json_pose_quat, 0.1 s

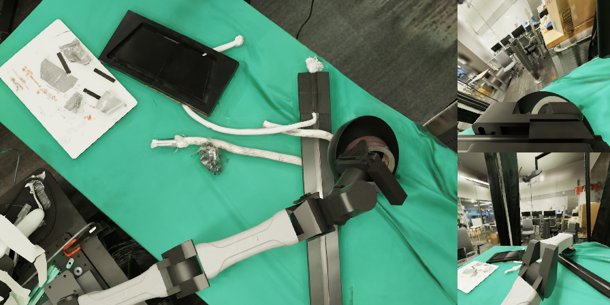R 702 -79 110, 91 28 -31, 9 -86 -50, 14. Camera 344 -109 1370, 10 15 -98, 80 -60 -1
{"arm": {"position": [0.702, -0.079, 0.110], "rotation": [0.242, -0.804, 0.103, -0.534], "gripper": 0.014}}

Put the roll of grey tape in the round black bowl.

{"arm": {"position": [0.702, -0.079, 0.112], "rotation": [0.246, -0.802, 0.095, -0.536], "gripper": 0.000}}
